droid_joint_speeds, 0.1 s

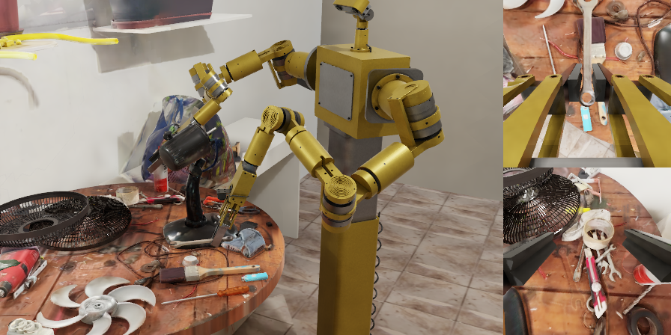R joints -26 66 30 -98 18 106 75, 616 -281 154, 71 -18 -68, -24 -97 1, 86. L joints 23 60 -33 -102 -52 102 -56, 539 300 132, 39 -11 -92, -27 -96 0, 14. Camera 932 1679 863, -32 -88 -34, -94 34 0

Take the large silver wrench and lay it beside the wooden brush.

[-0.21, 0.00, 0.00, 0.51, -0.22, -0.53, 0.07, 0.00, 0.24, -0.01, 0.12, 0.34, 0.37, -0.33, -0.17, 1.00]
